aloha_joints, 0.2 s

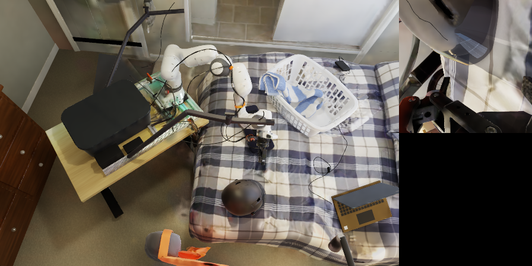R joints -41 67 -39 -83 -50 153 31, 781 147 42, 65 -54 -54, -42 34 -84, 84. Camera 1051 -536 1642, -38 27 -88, 58 81 0
[-0.721, 1.168, -0.685, -1.456, -0.871, 2.678, 0.538, 0.99]

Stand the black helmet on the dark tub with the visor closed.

[-0.861, 1.266, -0.647, -1.274, -0.857, 2.734, 0.444, 0.99]
